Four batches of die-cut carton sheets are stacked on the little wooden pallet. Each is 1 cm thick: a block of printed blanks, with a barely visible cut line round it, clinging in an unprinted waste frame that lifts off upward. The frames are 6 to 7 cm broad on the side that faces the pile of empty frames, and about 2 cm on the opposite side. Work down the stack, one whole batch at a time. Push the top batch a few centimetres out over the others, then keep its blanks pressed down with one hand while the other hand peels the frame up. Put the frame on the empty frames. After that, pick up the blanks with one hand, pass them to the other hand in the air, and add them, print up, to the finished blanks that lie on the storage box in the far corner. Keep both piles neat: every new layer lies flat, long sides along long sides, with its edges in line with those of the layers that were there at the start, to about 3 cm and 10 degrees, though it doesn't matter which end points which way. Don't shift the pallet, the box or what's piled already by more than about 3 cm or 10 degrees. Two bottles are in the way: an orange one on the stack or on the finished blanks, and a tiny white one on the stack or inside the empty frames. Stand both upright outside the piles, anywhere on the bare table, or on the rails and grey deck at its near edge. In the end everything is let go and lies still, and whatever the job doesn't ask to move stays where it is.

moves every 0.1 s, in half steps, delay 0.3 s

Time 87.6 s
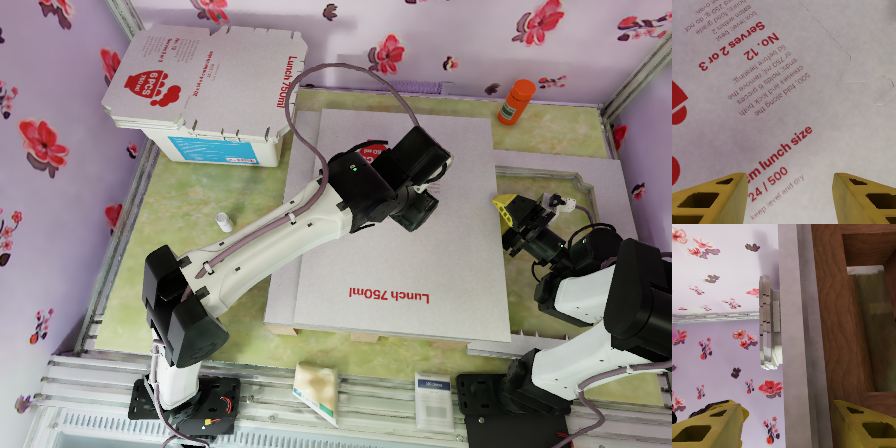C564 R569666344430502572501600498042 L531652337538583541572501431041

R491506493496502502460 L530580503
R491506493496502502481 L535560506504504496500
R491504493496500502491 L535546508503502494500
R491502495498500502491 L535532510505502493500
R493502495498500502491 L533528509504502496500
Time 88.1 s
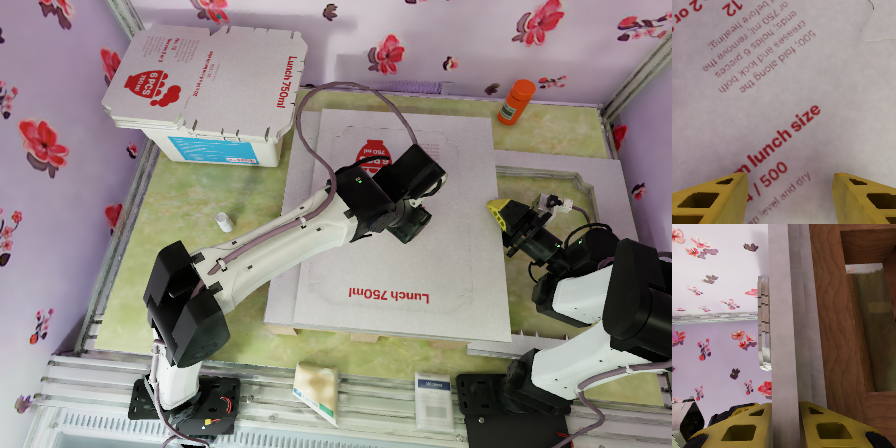C564 R568666344431503572501600497009 L530663336534586538571503429041

R494498497 L531526505
R496494498 L528528503
R496484498 L528528503
R498474500500498502492 L528528503
R498462500 L523526504
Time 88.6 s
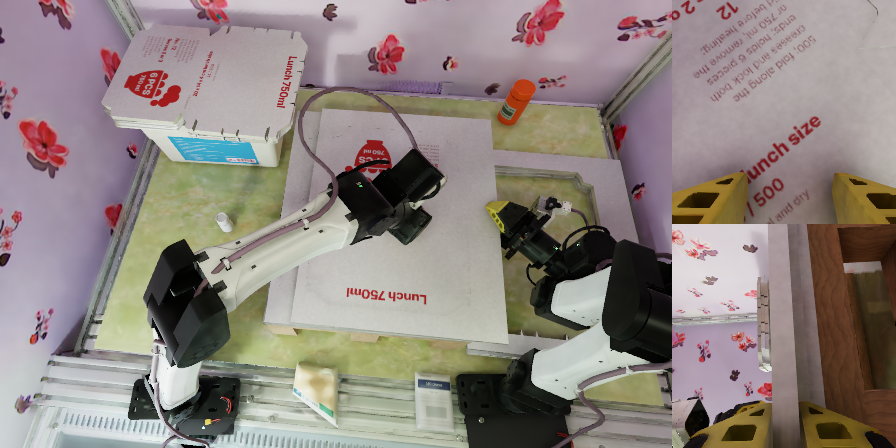C564 R568667344432503573501600497009 L531665337536585539571502429041

R498454500502496504492 L514528501
R500444502504496504492 L506530497
R500442504507498505492 L500528496495500507500
R503454506503496508492 L493522495495500507500
R503452508503496508491 L491522493495500507500
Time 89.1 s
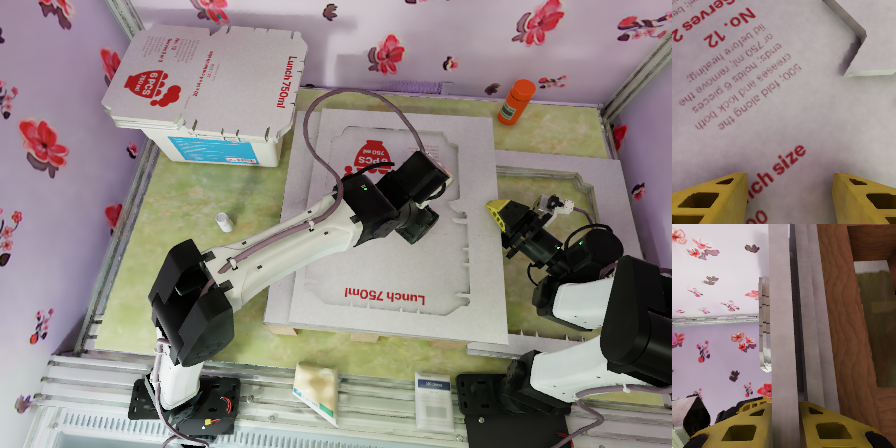C564 R567663343432503573503600498009 L535665338540582541570501429041

R501448508503496508491 L491522493495500507500
R501444508503496508491 L491522493495500507500
R501442508503494508491 L491522493495500507500
R501442508505494508491 L489522493495500507500
R501444508505494508491 L489522493495500507500
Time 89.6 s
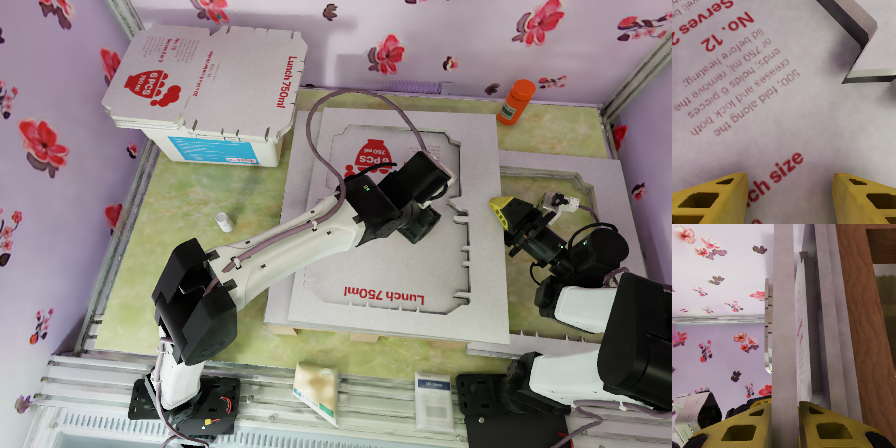C564 R567660343433503574503600499009 L536665338540582541570501429041

R503446510505494510491 L489518493495500507500
R503446510505494510491 L489512493495500507500
R503454510503494510491 L489512493495500507500
R503458508506494503491 L489510493495500507500
R503458508510494499491 L489512493495500507500
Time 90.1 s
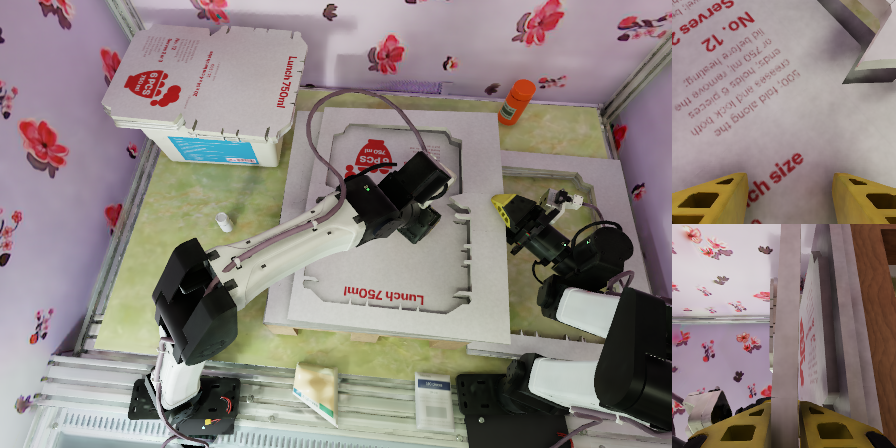C564 R567657343433502574502600499010 L536665338540582541570501429041

R503460508512494499491 L489510493495500507500
R503462508510494499491 L489510493495500507500
R503470506508494499491 L489510493495500507500
R500480502506496497491 L489510493495500507500
R500488498 L489510493497500506500
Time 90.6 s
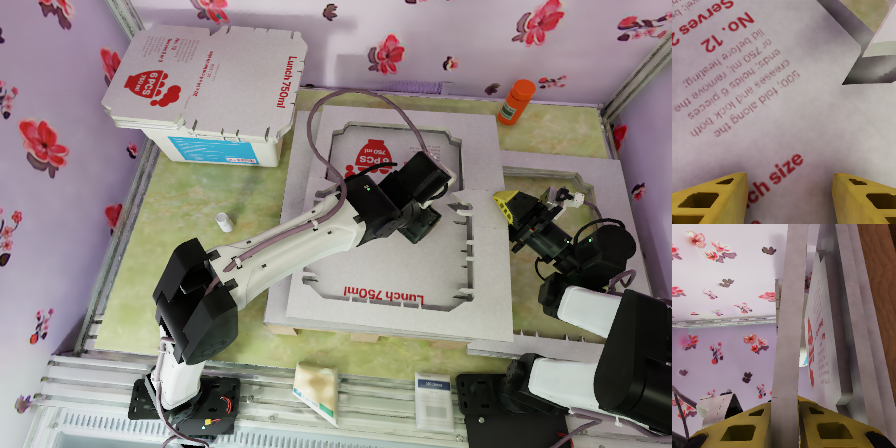C564 R567655343433501574499600498010 L536665338540582541570501429041

R500494500 L489508493496500504500
L491508495
R504504504 L491508495
R504504504 L491508495
R504504504 L491508495
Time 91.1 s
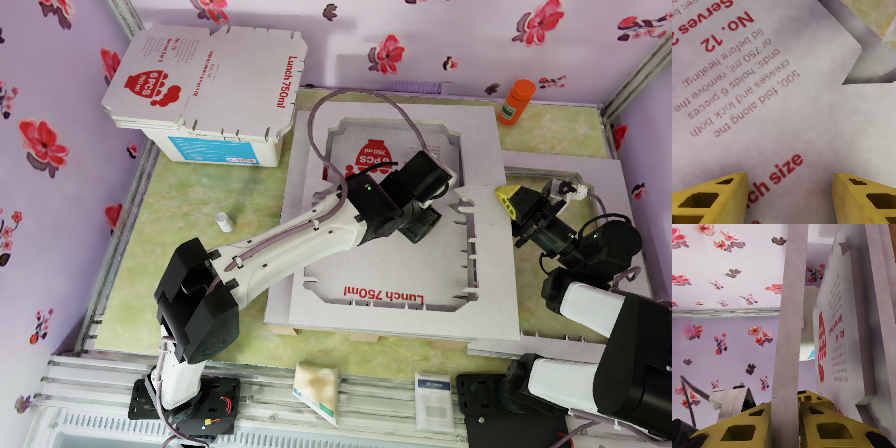C564 R566651343430499571499600501010 L536665338540582541570502429041

R504504504 L491508495
R502504502 L491508495
R502504502 L491508495
R502504502 L491508495
R502504502 L491508495
R502504502 L491508495
R502502502 L493508495
L493508495
L493508495
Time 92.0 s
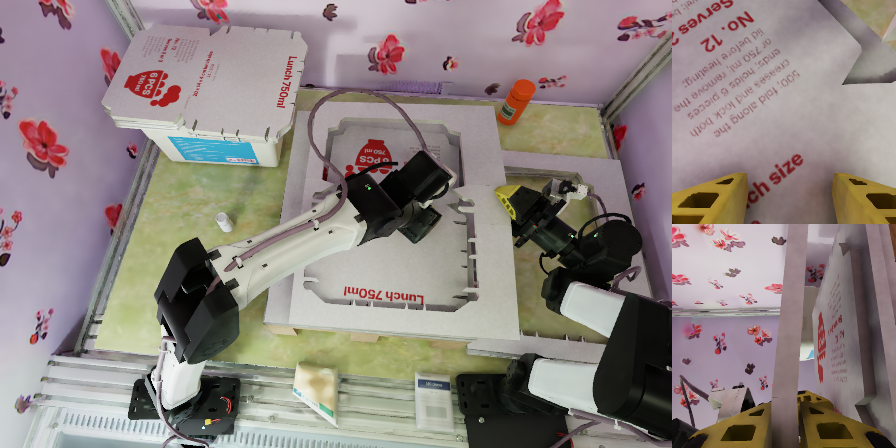C564 R567651344430499571500600502009 L536665338540582541570502429041

L493508495
L493508495
L493508495
R506500501 L485478496500500500500
R508500501 L479448496504500498500
R508500501 L477438496506500495500
R516500500 L472412497507500493500
R522502500 L474384501513500487500
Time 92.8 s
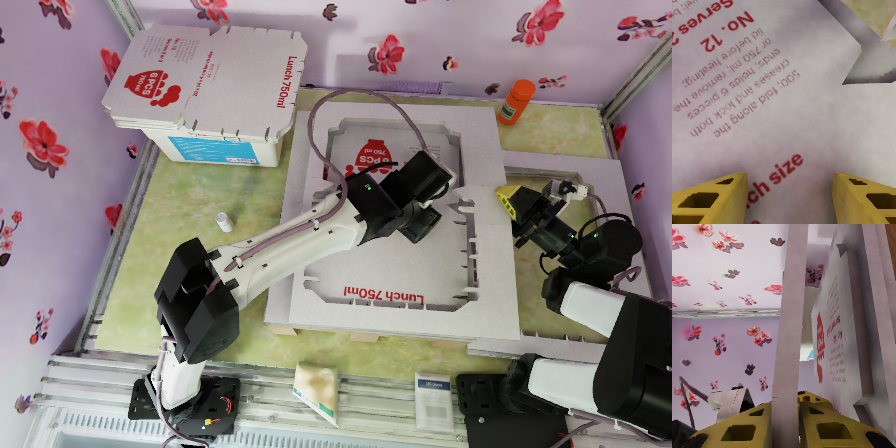C564 R567652344430499572500600501009 L536665338539582541570502429041

R520504500 L483372508516500482500
R526508499498496502491 L482348520523500473500
R514508497498494502491 L497348530527498469500
R503506494500492502491 L510350537530498465500
R493502493502490502491 L522358538532498462500
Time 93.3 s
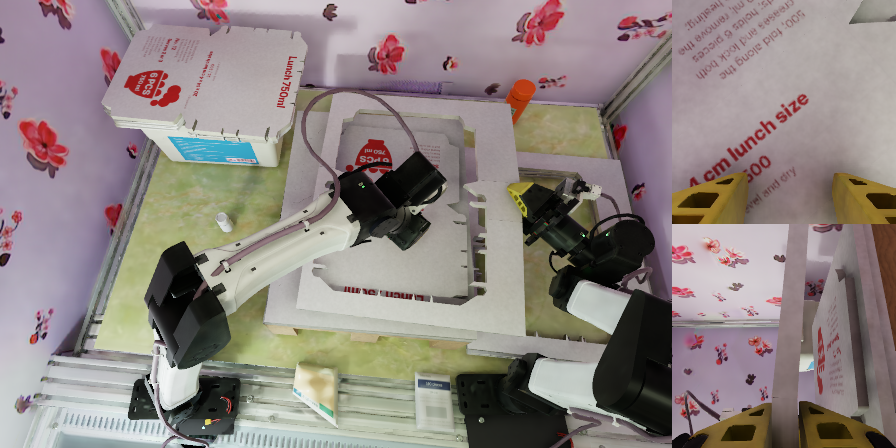C564 R573651345434499575500600502009 L529665333532588534569503428041

R507502491502490502491 L514340541534498460500
R507502493500490502491 L514342541534498460500
R505502493500492500491 L516344541534498460500
R495502494500492500491 L522352540534498460500
R489504493498492502491 L526362539532498460500
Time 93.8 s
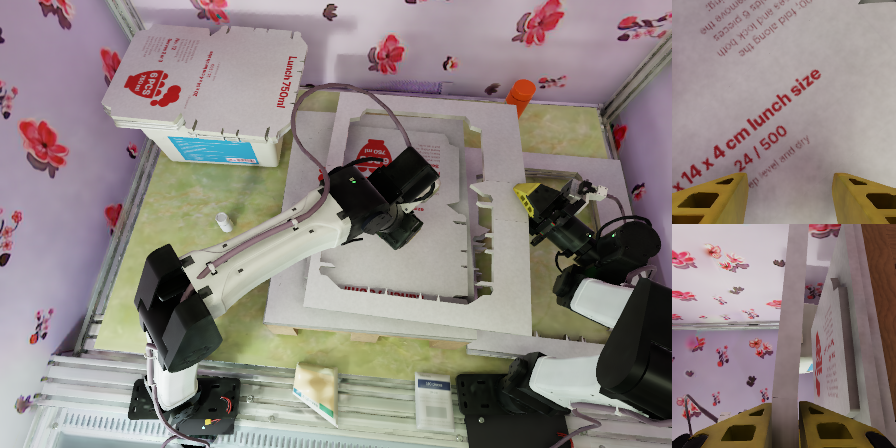C564 R576652345434498575500600502009 L525662332531589533569503428041

R493506493498492502491 L526364539532498460500
R501524494496494500491 L502364538526484463500
R510542495494494501491 L480378536517472468500
R510558497492496501491 L459402534509462473500
R504566496492496501491 L443422532504456477500
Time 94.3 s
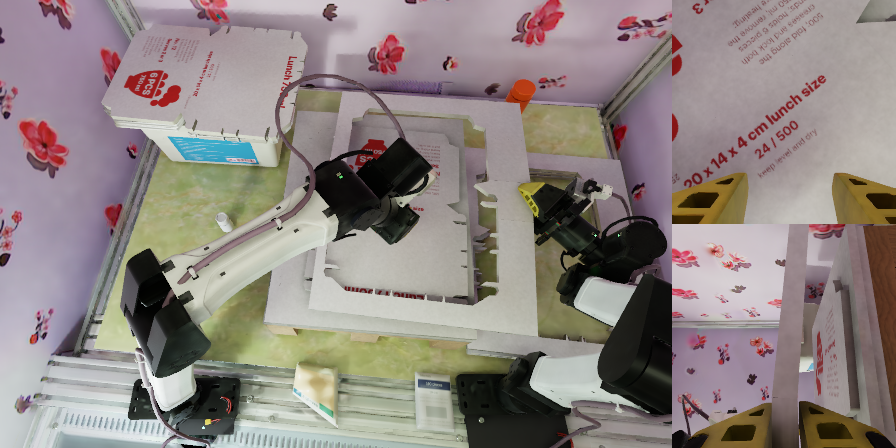C564 R577651345433498574500600503009 L523656333534587536570503428041

R495564494496496498491 L431436529502452482500
R493564491496496496491 L425446528500450484500
R491556489498496496491 L422460524499450486500
R489550487496496498492 L420468523499448488500
R488540485496496498538 L420470523499448490500
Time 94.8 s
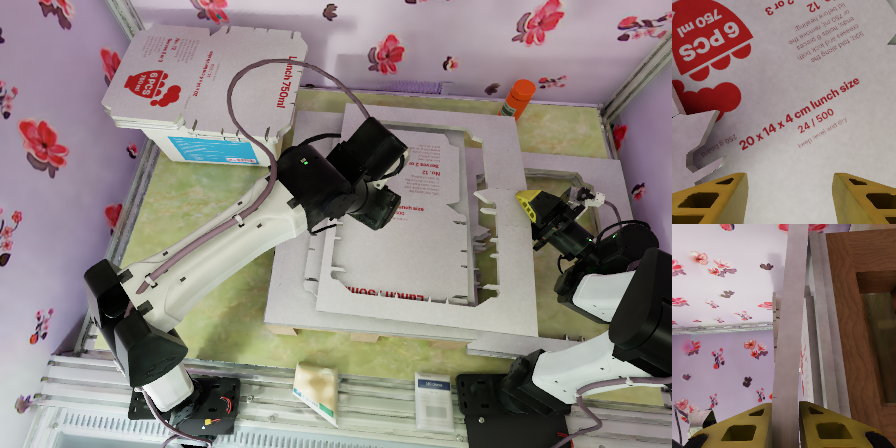C564 R580660346433501574498600498009 L512647335531587539582497442041

R488532485496496498538 L420468523501448490500
R511528491498506498527 L420468525503448490500
R534528496496516498500 L418470523503448490500
R555528502494526501500 L444470522507462491500
R561530508492530501500 L472468521511474491500
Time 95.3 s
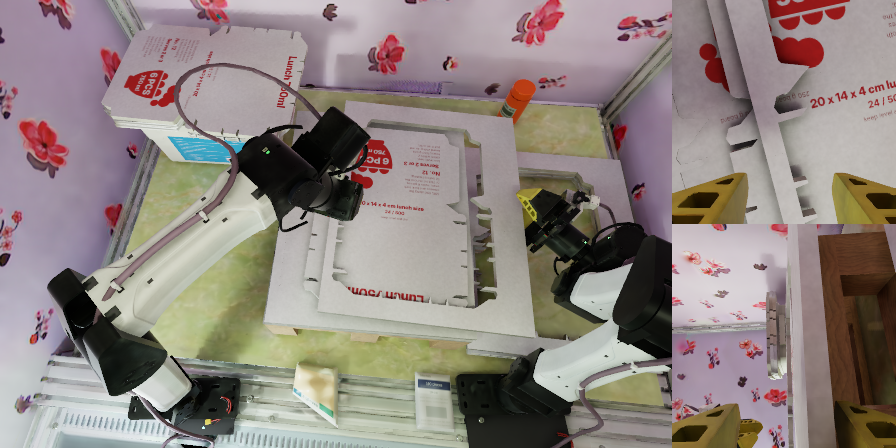C564 R580664346433501574499600498045 L496647336519591537594494467041

R556522512493532493500 L494468521515484490500
R550514517494532485500 L502468522517488490500
R538502516491530473511 L502468522517490490500
R532492517490528463511 L502468522517490490500
R526498515483524456512 L504468522517492490500
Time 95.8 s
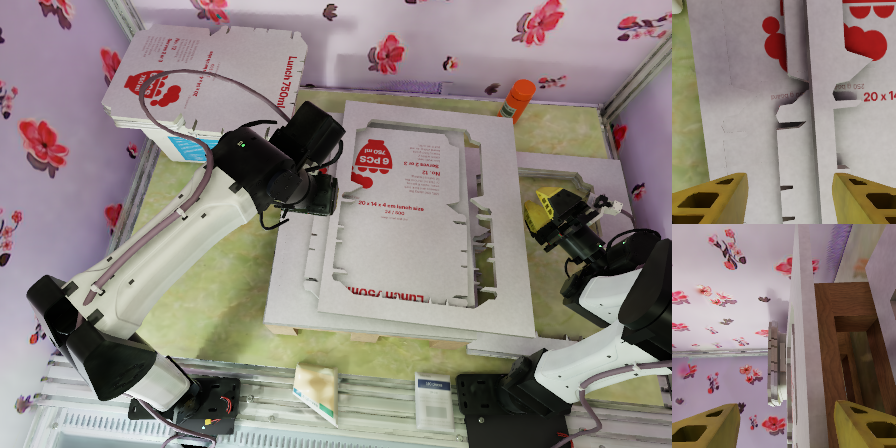C564 R591663348445501584502600499045 L487648336513593535598493482041

R520516514473522457506 L508474523515494492500
R509540509465518457509 L510482521511498493500
R497550506461514456506 L512490517508500495500
R488558501457508454508 L509494511506500495500
R482556498457504452505 L507496507
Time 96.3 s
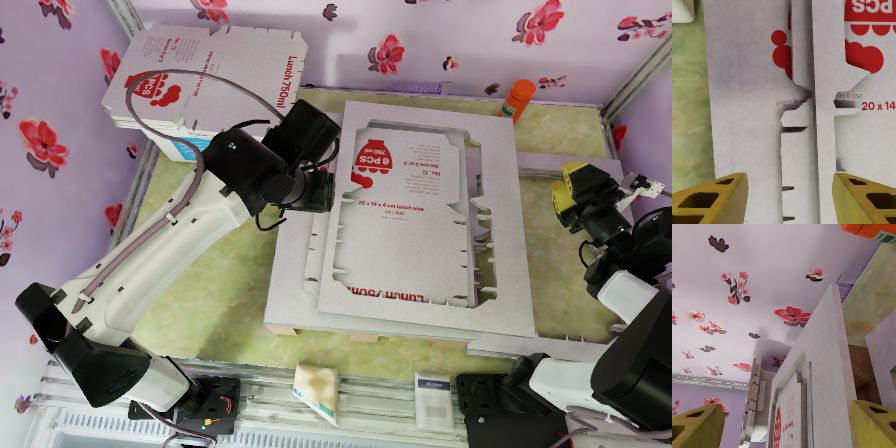C564 R599650353462509592528596502063 L486644337513591540599492486041

R477556494459500450506 L504500504
R471558491458498448500
R467560489458496448506
R466558487460494446500
R466554485462492444505
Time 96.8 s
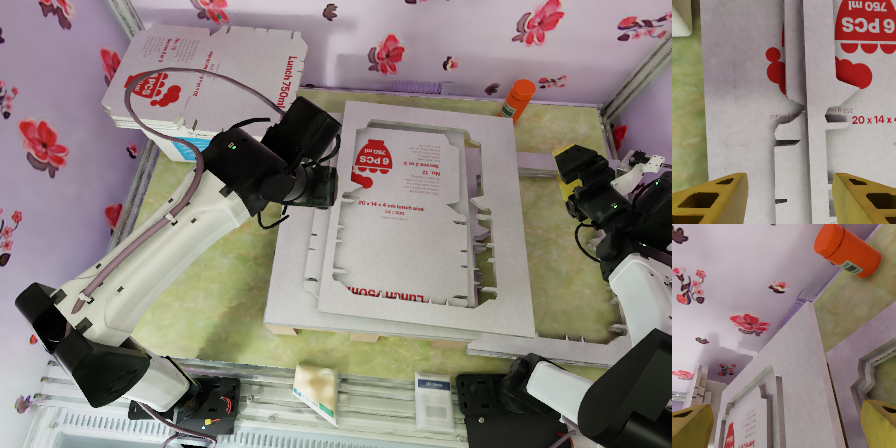C564 R597649357474532591554583487074 L487643339515589543598490486041

R468552483464490443500
R468550483466488443505
R470548483466486443500
R472548483466486441505
R474550483466484441500
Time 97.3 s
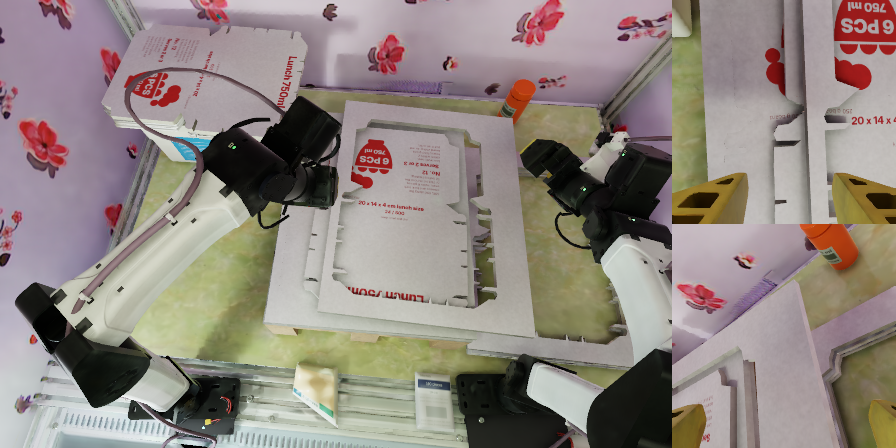C564 R589651360483552584577560479082 L487643339515589543598490486041

R488556481467488455500
R492562481468488459500
R494564481468490461500
R488558483468488461500
R486552483473488469500
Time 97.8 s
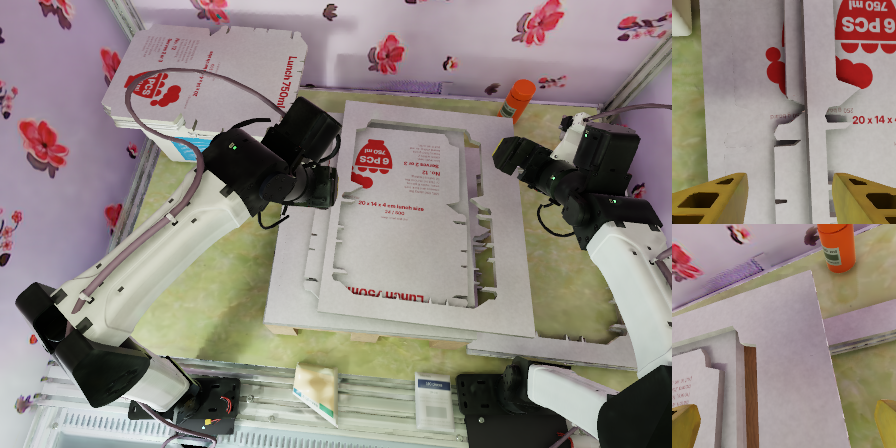C564 R582650361493561579592534481087 L487643339515589543599490486041

R492550485473488469506
R492552483472488467506
R486552485472486465500
R486550483472486467500
R494550483475488474500
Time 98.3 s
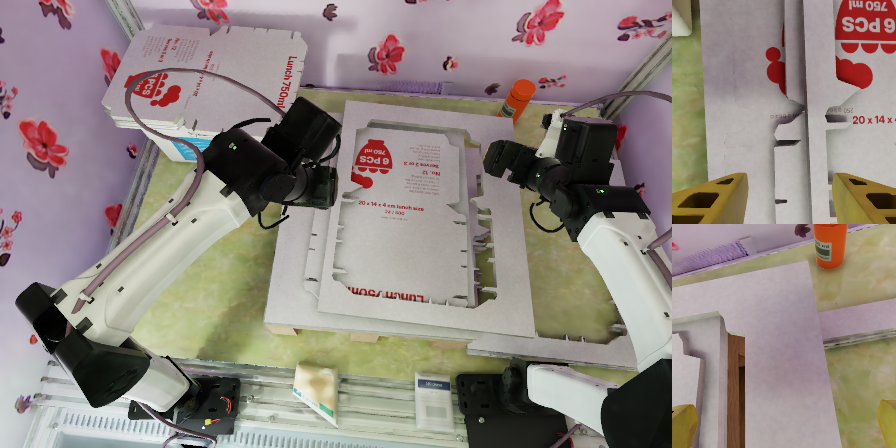C564 R580652361501567574597517483091 L487643339515589543599490486041

R502548482478492482500
R502548480478494486500
R500546480479494488500
R500546480479494490500
R498540484481494492500
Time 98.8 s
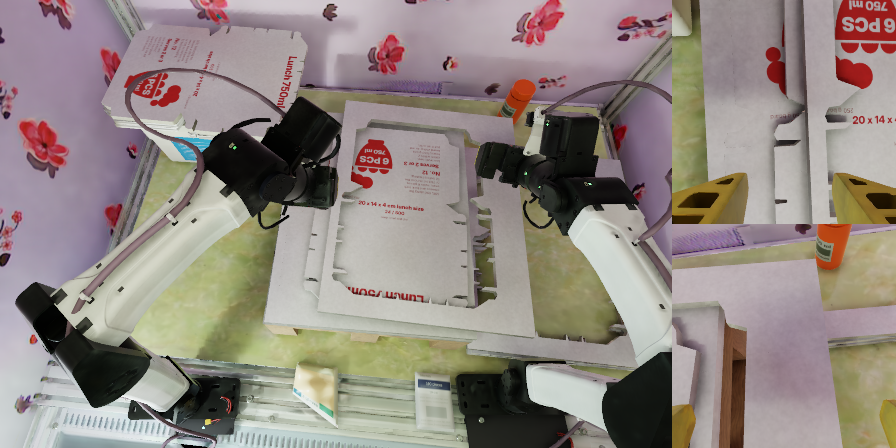C564 R578652362506569572599506486092 L487643339515589543599490486041

R497528488487496495500
R497514492494496497500
R498504496
hold
hold
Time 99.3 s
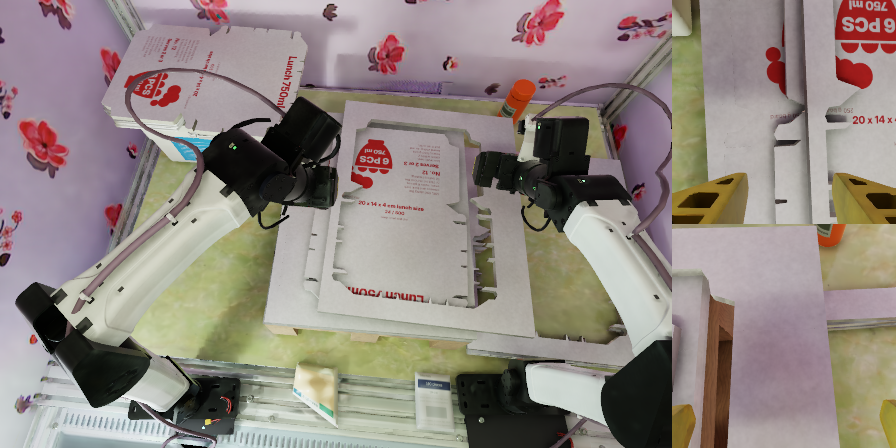C564 R578658359507575566599500489092 L487643339515589543599490486041

hold
R499514506
R497526510500498502500
R497538510
R497546510
R497546508
R497540510506498501500
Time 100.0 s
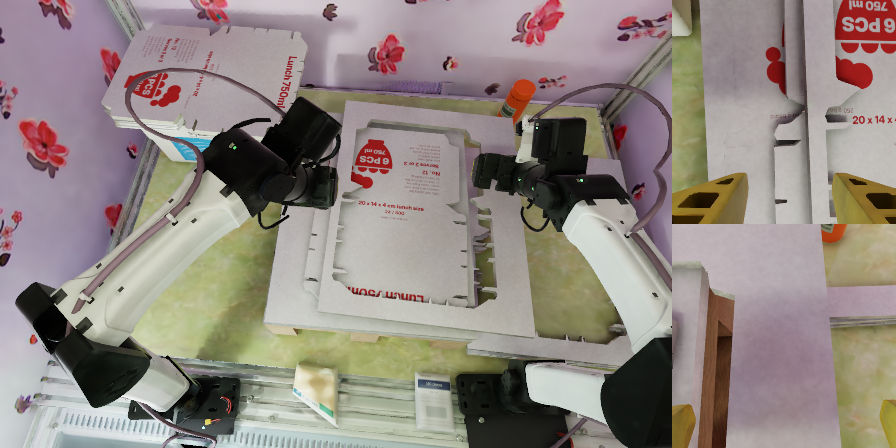C564 R578660359507576565599499490092 L487643339515589543599490486041

R497538512508498501500
R497536514508498501500
R497524514508498501460
R497512512506498503460
R497512508504498502460
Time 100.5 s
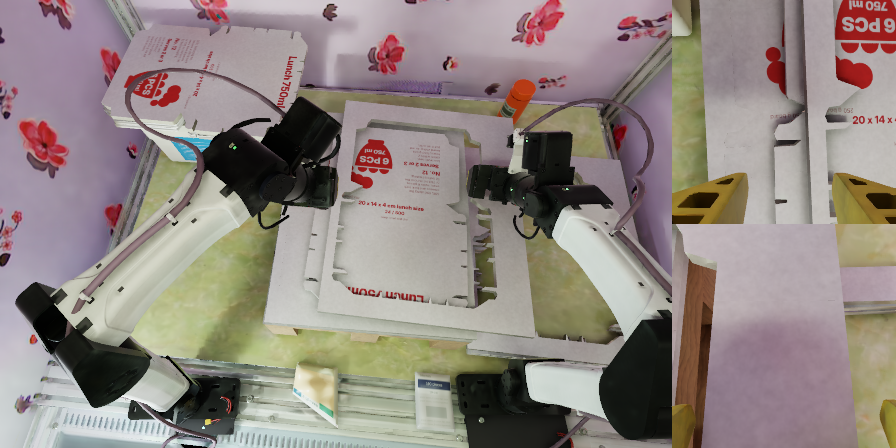C564 R578668359507577563599499490092 L487643339515589543599490486041

R499510506504500502460
R499510506504500502460
R499510506504500502460
R501496506
R500482504498500502490
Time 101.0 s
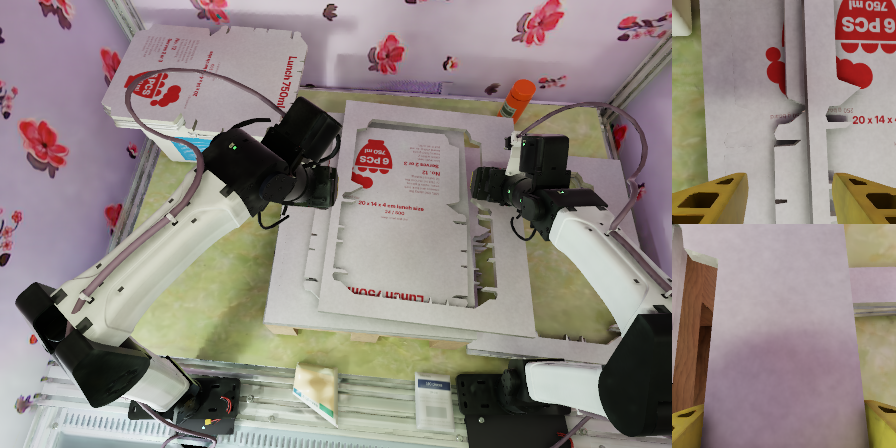C564 R578670360507576565600499490070 L487643339515589543599490486041

R500446504494500501490
R500412504490500501490
R498382502488500503490
R498364502490500505490
R494378499495500507490
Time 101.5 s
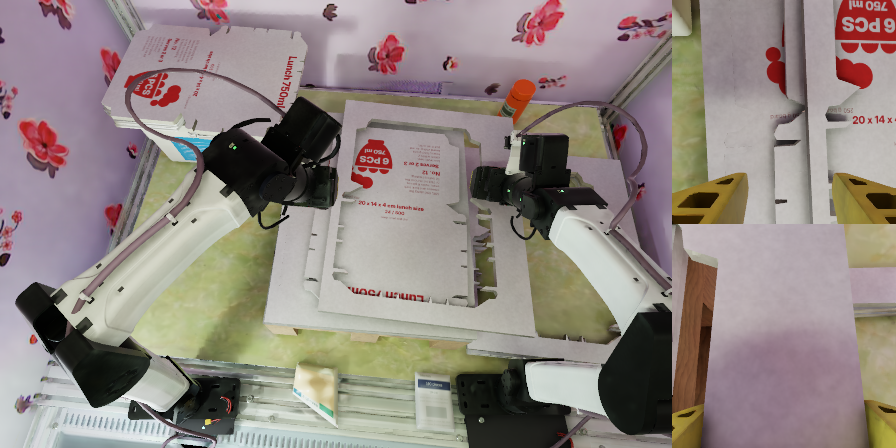C564 R578669360507577563600499491070 L487643339515589543599490486041

R493404493495502509490
R494444485495502511490
R492466485495502511490
R493470491501502510490
R492460499507502509490
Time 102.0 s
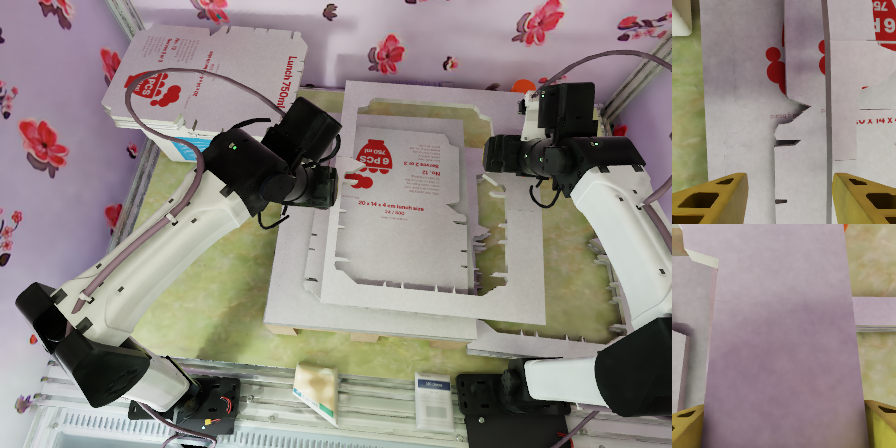C564 R578651362509581558600495492070 L487643339515589543599490486041

R492454505511502511490
R493452507511502511490
R493454507511502511490
R492462505511502509490
R492478501507502509490
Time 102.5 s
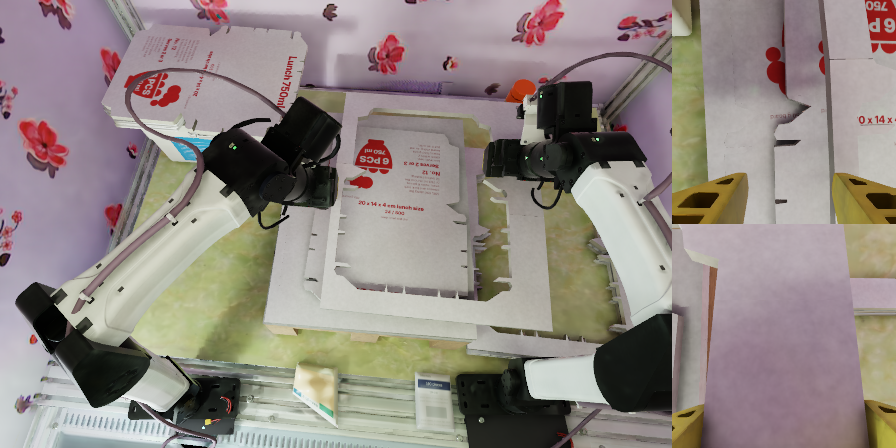C564 R578653360509584553600495492070 L487643339515589543599490486041

R492486497505500506490
R494488497
R498488496
R500488498
R500492498
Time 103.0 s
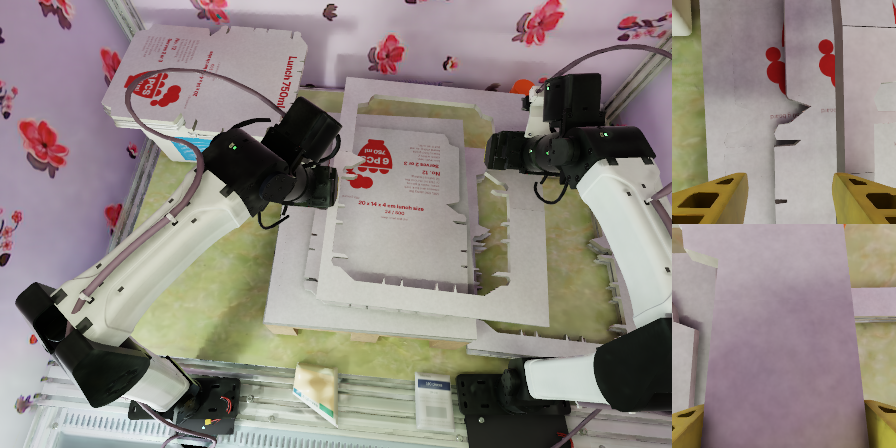C564 R578649361506583556600498491070 L487643339515589543599490486041

R498496498
hold
hold
hold
hold
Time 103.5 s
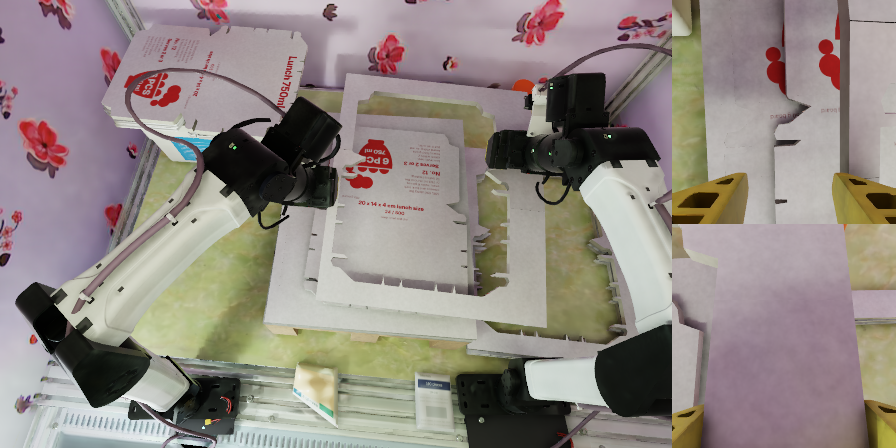C564 R578648361506582557600499491070 L487643339515589543599490486041

hold
R508502499
R518504500
R544506497
R568510495
R586514495
R590520495498494496490
R584524495498490496490
R580526498498486498490
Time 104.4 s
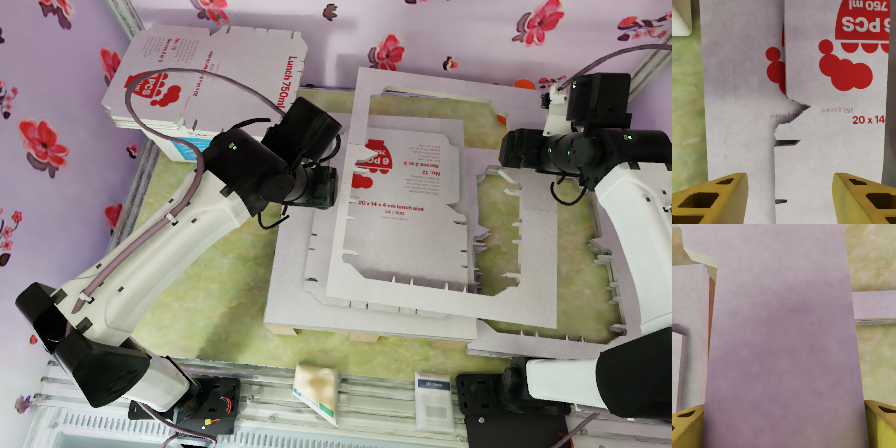C564 R585646360506581558599501488070 L487643339515589543599490486041

R579530502496486498490
R579532506496486498490
R556532512496486500490
R558534516496486500490 L502504500
R566530517496486500490 L502508500
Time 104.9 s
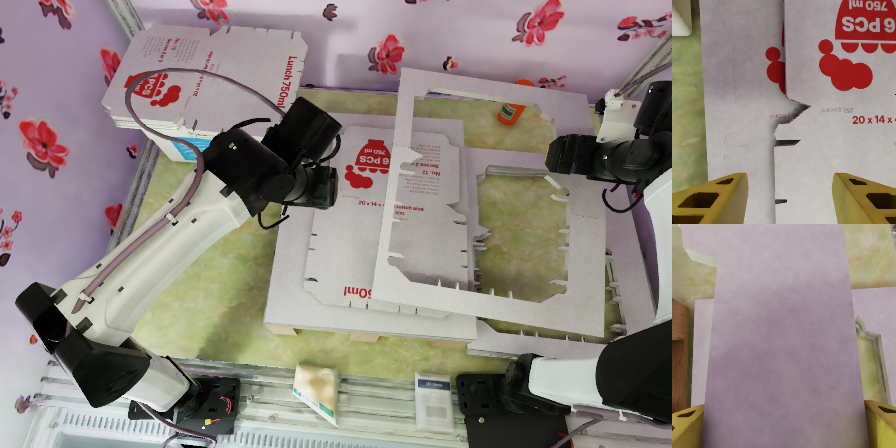C564 R605646356508580559599500486070 L487643339515589543599490486041

R582528517498488502490 L504512502
R568528515496490500490 L504508502
R566534511494488503490 L509514505502502498507
R566536511494486503490 L513522509504502498507
R577538510494486505490 L517528510504502498500
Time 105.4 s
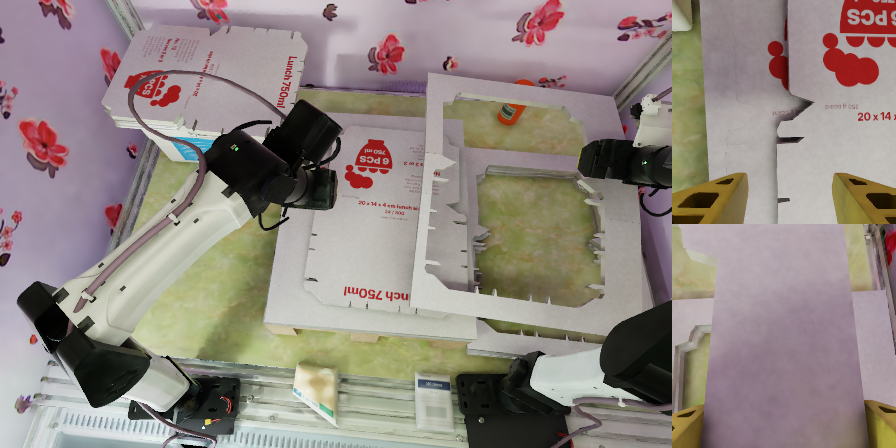C564 R619647356508580560599500487070 L486645339514590542599491486041

R563542503491490507490 L520512516507502493500
R562546497489490507490 L524512520509502493506
R560550498489488509490 L528518519511504491506
R568552497489488511490 L530526517509504493500
R554556494487490513490 L528516517509504493500
